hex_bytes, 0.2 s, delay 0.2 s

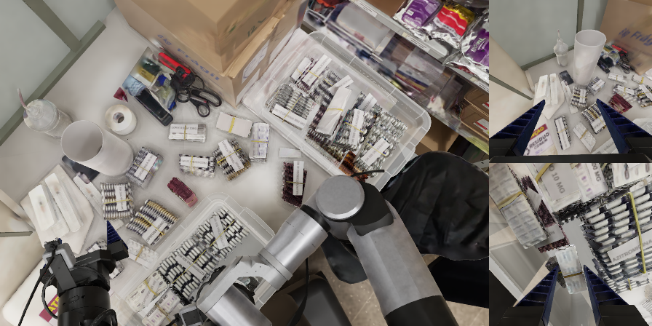R -39 1028 -149, -13 99 -5, -38 0 92, 51. L -332 897 -18, -29 57 77, 94 1 34, 103. Camera 1105, 0 99 14, 100 0 0

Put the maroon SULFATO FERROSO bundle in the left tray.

73E88C5E77B07FFA6980C800800800800800800000
